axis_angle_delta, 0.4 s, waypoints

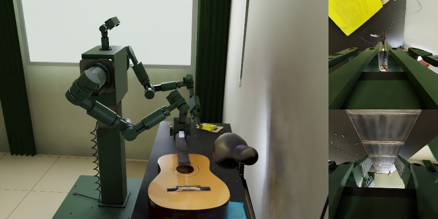R 430 -50 85, -9 64 -77, -99 -14 0, 51. L 535 243 61, 19 -84 -51, 45 -38 80, 4. Camera 522 -1773 891, -10 93 -34, 99 11 0

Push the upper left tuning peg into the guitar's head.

right position: 0.0 0.0 0.0; gripper: 4.4
left position: -2.5 -0.5 0.3; rotation: -0.44 0.76 0.49 40.6; gripper: 0.0
